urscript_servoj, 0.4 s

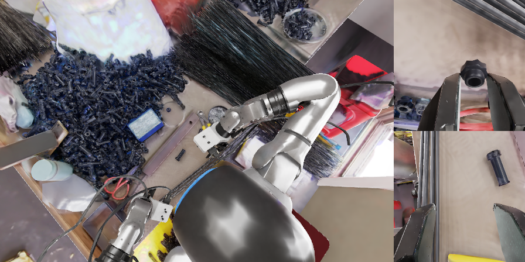R joints -30 -97 39 -51 61 24 23, 152 -88 101, 9 63 -77, 98 -19 -3, 41. L joints -78 84 -97 -44 35 8 -62, 198 158 33, 22 8 -97, -33 95 0, 18. Camera 103 0 686, 18 -20 -96, -74 -67 0
servoj([-0.5293, -1.7002, 0.6795, -0.8899, 1.0699, 0.4137, 0.3982]) # right
rq_move(128) # right
servoj([-1.3657, 1.4574, -1.6949, -0.7652, 0.6058, 0.1412, -1.0826]) # left
rq_move(200) # left

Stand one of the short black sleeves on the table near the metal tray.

rq_move(125) # right
servoj([-1.3113, 1.4054, -1.7307, -0.7088, 0.6717, 0.1783, -1.0403]) # left
rq_move(255) # left
